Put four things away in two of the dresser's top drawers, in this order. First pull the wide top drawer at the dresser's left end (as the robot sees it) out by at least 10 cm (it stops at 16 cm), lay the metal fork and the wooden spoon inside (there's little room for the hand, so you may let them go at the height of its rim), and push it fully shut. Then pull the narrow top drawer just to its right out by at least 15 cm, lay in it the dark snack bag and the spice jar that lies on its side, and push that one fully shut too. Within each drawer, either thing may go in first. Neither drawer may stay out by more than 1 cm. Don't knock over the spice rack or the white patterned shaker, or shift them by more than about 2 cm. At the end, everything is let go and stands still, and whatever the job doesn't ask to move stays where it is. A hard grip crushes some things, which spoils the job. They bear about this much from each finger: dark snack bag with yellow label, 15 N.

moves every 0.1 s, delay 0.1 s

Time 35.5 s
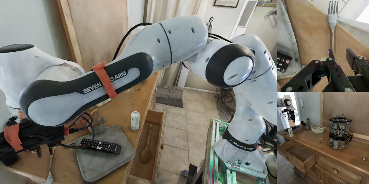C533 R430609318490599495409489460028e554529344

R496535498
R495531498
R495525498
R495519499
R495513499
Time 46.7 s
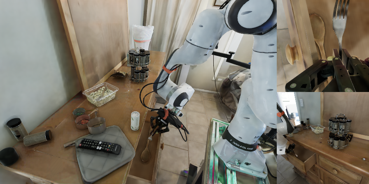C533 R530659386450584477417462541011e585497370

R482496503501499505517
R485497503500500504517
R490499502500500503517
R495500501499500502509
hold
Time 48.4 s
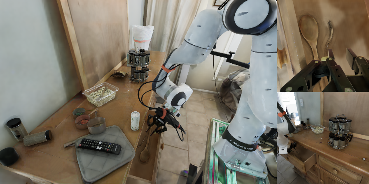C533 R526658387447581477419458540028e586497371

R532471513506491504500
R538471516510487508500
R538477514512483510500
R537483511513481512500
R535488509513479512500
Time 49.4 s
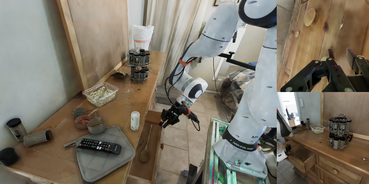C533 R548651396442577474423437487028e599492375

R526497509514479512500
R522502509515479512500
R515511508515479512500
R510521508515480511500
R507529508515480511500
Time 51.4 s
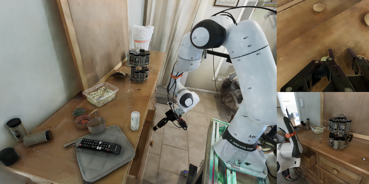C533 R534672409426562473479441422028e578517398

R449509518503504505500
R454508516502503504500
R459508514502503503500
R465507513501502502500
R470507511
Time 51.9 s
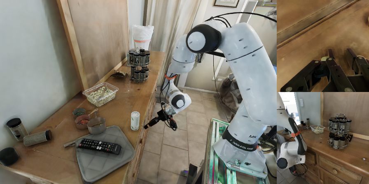C533 R520673412422558476481442421028e575520398

R474506510
R479506509501503500500
R481506508
R483506508
R483505507
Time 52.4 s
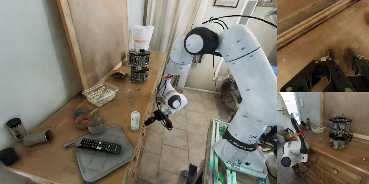C533 R515674414421557477481442421028e573522398

R482505508
R482505507
R484504507
R484504507
R484503507
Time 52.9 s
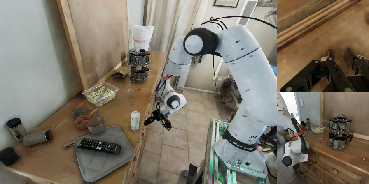C533 R514674414421557477481441421028e573522398

R484503507
R484503507
R484503507
R484503507
R484503507
R497494511
R509485514
R520478522502501499540
R530473528503501499540
R537469529503501499540
R529473520502502499536
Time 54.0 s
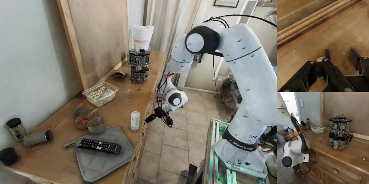C533 R520671422422559479480444419048e575520398

R524478523502501499528
R521482527504501499519
R521485534505500499511
R516488528504501499500
R515490533505500499500
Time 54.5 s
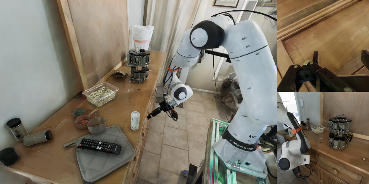C533 R529666432422561483478449417076e580516399

R514492537506500499500
R516492544507500498500
R512494535506500498500
R513496537506500498500
R514497539507499498500
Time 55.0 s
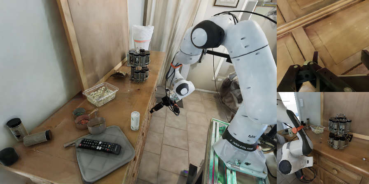C533 R533663444423562487477454414076e583516401

R517498545508499497500
R514501537506499497500
R515502539506499497500
R515503541507499497500
R517503546507499497500
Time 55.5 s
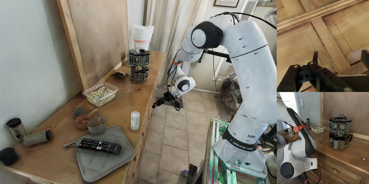C533 R538661458424564492476460411076e585516404

R513503537506499497500
R514503539506499497500
R515503541506499497500
R516502546507498497500
R513502537506499498500
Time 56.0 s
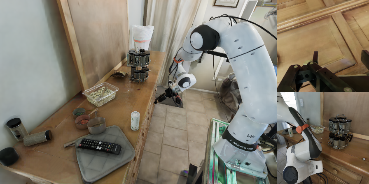C533 R544661472425566496475467409076e586519407

R512502539506499498500
R512503541506498498500
R513503547506498497500
R511503538505498498500
R509504539505498498500
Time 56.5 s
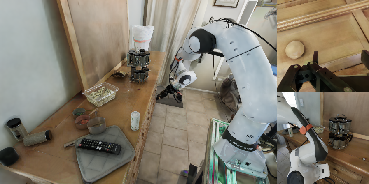C533 R549660486427568501475474407076e587523411

R507505537504498498500
R505505536504498498500
R504505534503499499500
R503505529503499499500
R502504521
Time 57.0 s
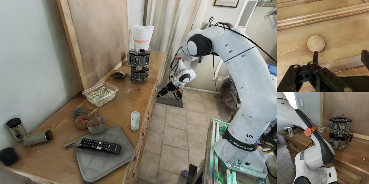C533 R551661495427569504475479406076e588527414

R501504518
R500503516
R500502516501499499500
R500502516
R500502516
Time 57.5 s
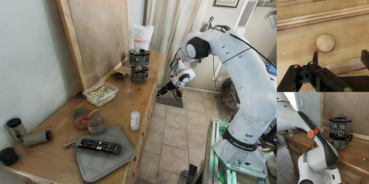C533 R552662500428569505475481405076e588530416

R500502516
R500502514501500499500
R500502511
R500501508
R499500507
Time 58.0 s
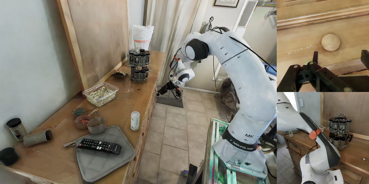C533 R552663503428569506475482405076e588532417

R499500507
R499500507
R500500506
R500500504
hold
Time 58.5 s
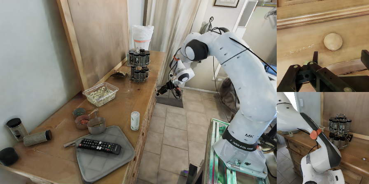C533 R552663505428569506475483405076e588533418

hold
hold
hold
hold
hold
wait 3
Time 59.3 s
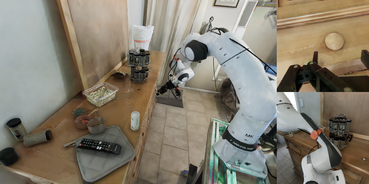C533 R552663505428570506475483405076e587534418

hold
R492510499
R483519500
R473529501
R465536504
R468533507
R474529509
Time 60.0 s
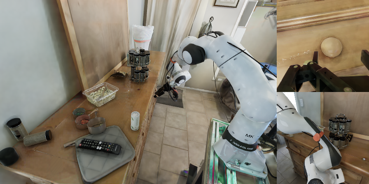C533 R545670503428570503477481405076e585538418

R479523511
R487514512502503500500
R492507512502503500500
R496503511502503500500
R497501510502503501500
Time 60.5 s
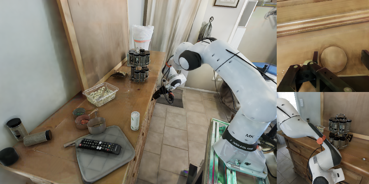C533 R540677503429570502478481404076e582545419

R498500509502503501460
R498501509502503501460
R498501507501503501460
R499501505501502501460
R500500503501501501460
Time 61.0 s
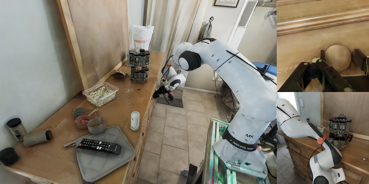C533 R539677506429570506475482405046e582546419

R499500499500500501460
R499500499500500501460
R499500499500500501460
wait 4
R513500495500500500490
R528500492
R528500492
R542500488499500498490
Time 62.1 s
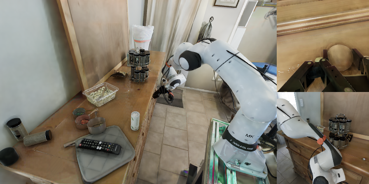C533 R541677506429570506475482405046e583545420

R552500485
R557500484499499497490
R564500482499499496490
R568499481498499495490
R566499482498499494490
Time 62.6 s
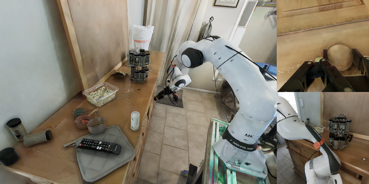C533 R553677503429570505475482405046e586542421

R567499481498499494490
R568499481499499494490
R564499482499499494490
R565499482499499494490
R566498482499499494490e520485503
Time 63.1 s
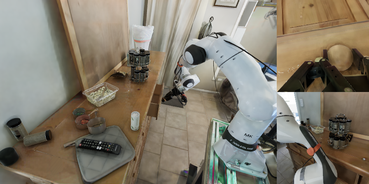C533 R570677498431572504475482405046e591538422

R563498483499499494490e520486503
R564498482499499495490
R565498482499500495490
R562498483499500495490
R560498483499500495490
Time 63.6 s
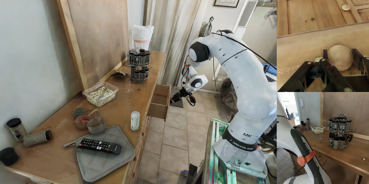C533 R587677494433575502476481405046e597536424

R555497485500500495490
R550497486500500495490
R544497487500500495490
R538497489500500495490
R534497490500500496490
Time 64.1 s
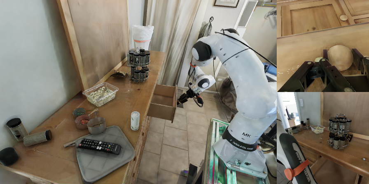C533 R599677490435576502475482405046e601535425

R531497491500500496490
R529497492500500496490
R528497492500500496490
R528497492500500497490
R528497492500500497490
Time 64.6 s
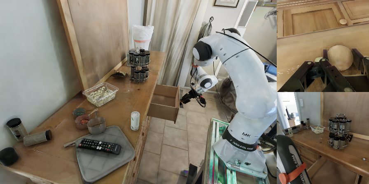C533 R603677489436577502475482405046e602535425

R526497492500500497490
R523497493500500497490
R520497494500500497490
R520497494500500497490
R520497494500500497490
R520497494500500497490
R520497494500500497490
R520497494500500497490
R520497494500500497490
R520497494500500497518
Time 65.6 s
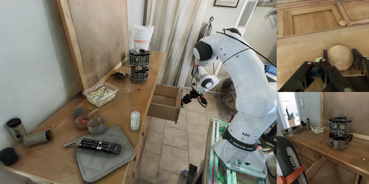C533 R605677489436577502475482405046e603535425

R520497494500500497518
R520497494500500497518
R516496493500499498512
R507496492
R499496493
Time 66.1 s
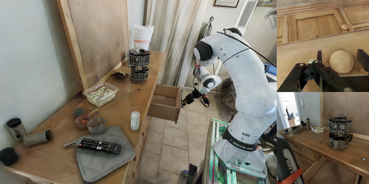C533 R611677489439579503474483405064e603534425

R494496495
R493495496
R493495498
R494495498
R496496499
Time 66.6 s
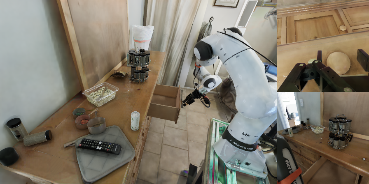C533 R610677488439579501475483405064e603534425

R499498499
R501483502
R503468505
R503446510499504498500
R503429512497507497500
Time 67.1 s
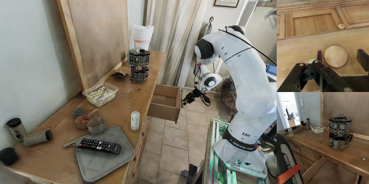C533 R610672488438579501477483404064e603530423

R487425507496512495478
R471427500496515495478
R459446492497514494481
R455464486497513494490
R456477484497512494500e493466459
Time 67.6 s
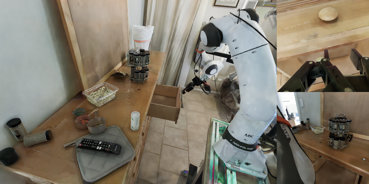C533 R601646490443582506464482409041e600512409

R471487488498510495500e497477472
R473487490499510496500
R472485493499511496500
R466482494499512496500
R470484496500510497500
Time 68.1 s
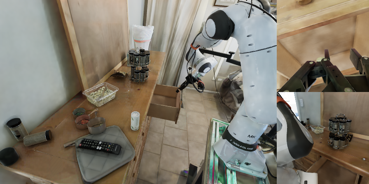C533 R587641484447585509455481413041e597503397

R467483496500510497500
R467483496500511497500
R464482496500512496500
R470485497500510497500
R468484497500510497500
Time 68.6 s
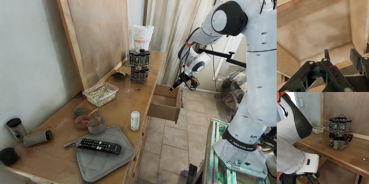C533 R573636481451586512447482417041e597498388

R468483496500511497500
R464482496500512496500
R471484497501510496500
R468484497501509496500
R467483497500510496500
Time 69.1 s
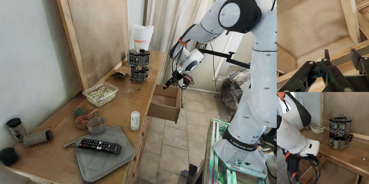C533 R560630477455588516439483422041e596495382

R464482497500511496500
R470484499500510497500
R468484498501510497500
R467484498501511497500
R462482498501512497500
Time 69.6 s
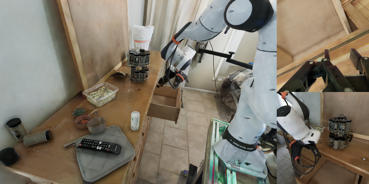C533 R547625473460590518432485428041e596494376

R468484499501510497500
R466483500501510497500
R465482502501511497500
R461479503502512497500
R466482506503511498500
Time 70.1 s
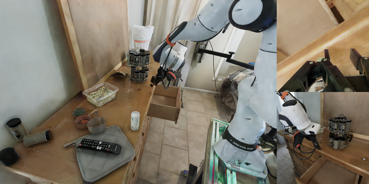C533 R534621468466592520426486435041e594493372

R464482506503511498500
R462482507503512498500e481507489
R458481508503513497500e476509486
R464484510503511497500
R462485510504511497500
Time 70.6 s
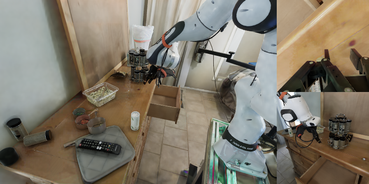C533 R520614464469592523419487442041e591493367

R460485510504512496500
R454484509504513495500
R460486510504511496500
R458485511505511495500
R457484513505513495500
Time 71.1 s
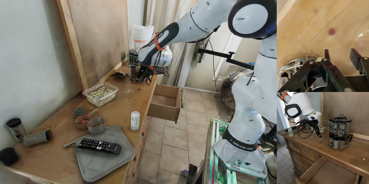C533 R508609462474593527414490451041e584496361

R452481513506514495500
R458483513506512495500
R456483514508513495500
R454483515509514495500
R449481516510516494500
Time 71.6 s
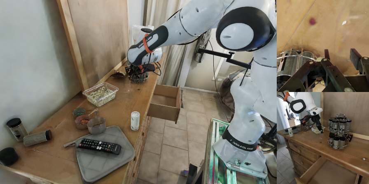C533 R496605462481593531408494461041e575502356

R457484515509513495500
R455485519512514495500e458544488
R455485523515517494500
R459486522514516495500
R456487527516517494500
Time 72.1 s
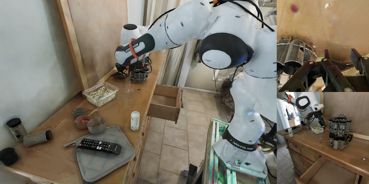C533 R482598466493590543402502479041e564514352

R454490533518517494500
R460493531516514495500
R464501538516512495500
R468508543516511495500
R470510545516510495500
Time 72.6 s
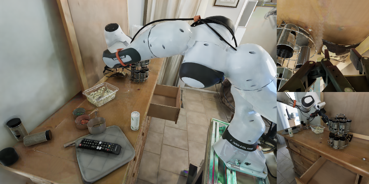C533 R473595476505583556400508497041e554528354

R475515546515507496500
R478518541513504496500
R481519534510503497500
R483517527508502498500
R483513518507501498500
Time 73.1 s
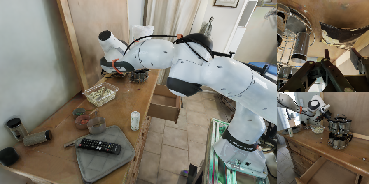C533 R471599492512575565401511505041e549541364

R484511513506500498500
R485511509505500499500
R485511508504500499500
R486512508504500499500
R487512508504499499500
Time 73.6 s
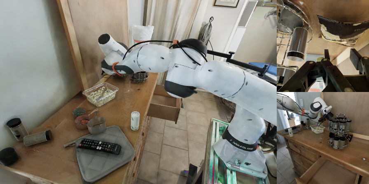C533 R471600497513572568401512506041e548546368

R487513508504499499500
R487513507504499499500
R486511504504499499500
R485510502503499500500
R485509500503499500500
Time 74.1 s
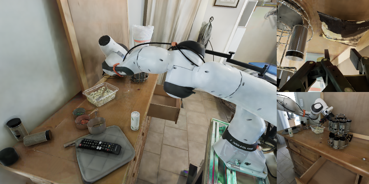C533 R471602499514571569401513507041e548548370

R485509499
R485509499
R486509499
R487508499
R490505499
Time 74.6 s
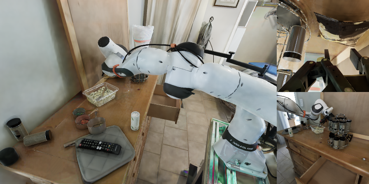C533 R470603499514570570401513506041e548550371

R493501499
R496498499
R499496499
R501496499
R502498499
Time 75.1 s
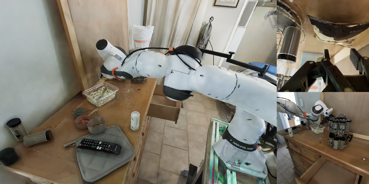C533 R467604499513569571401513506041e548552372

R502500498
R501501498
R501501498
R501501498
R501501498
R501501498
R501501498
R501501498
R501501498
R500501498
R500501498
R500501498
hold
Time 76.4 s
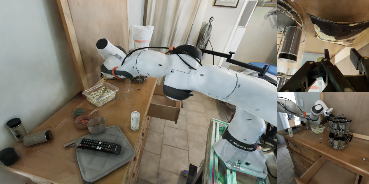C533 R468604499513570571401513506041e548551372

hold
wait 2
Re504487505
Re509476514
R498498501e515467523
R498495504500500503500e519465531
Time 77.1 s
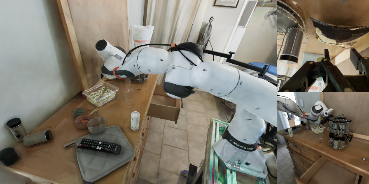C533 R468605498515569571401516506041e550547375

R499493506500500504500e522467536
R499494506500500503500e524473539
R499497504e525481541
hold
hold
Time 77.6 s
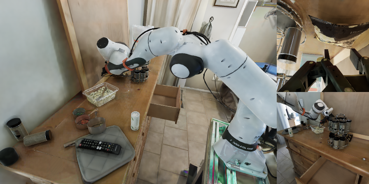C533 R468604499512572569401512504041e557537385

R500498502503502499500
R499498500503501498500
R498498500503501499500
R499498503
R500499505
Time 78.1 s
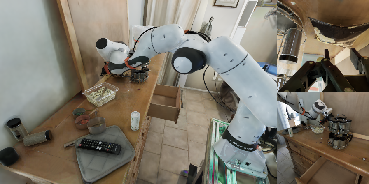C533 R468604498513570570401512506041e558536388

R501501505
R500502504
R499502501
R498501499
R498500499
